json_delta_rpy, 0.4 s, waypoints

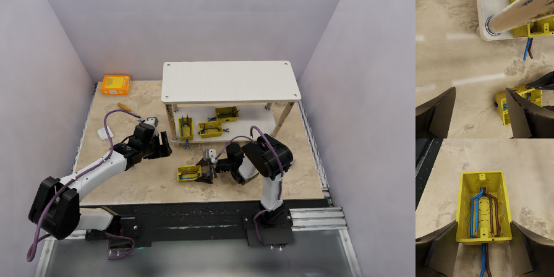R 209 -30 39, -1 98 -19, 100 1 -1, 61. L 288 111 109, 58 -32 -75, -10 -94 33, 66. Camera -166 -26 983, 50 -6 -87, -7 -100 3

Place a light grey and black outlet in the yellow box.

{"right": {"position": {"x": 0.1, "y": -0.1, "z": -0.1}, "grip": 0.24}, "left": {"position": {"x": 141.8, "y": 89.1, "z": -3.7}, "rotation": {"roll": 18.4, "pitch": -3.8, "yaw": -19.8}}}
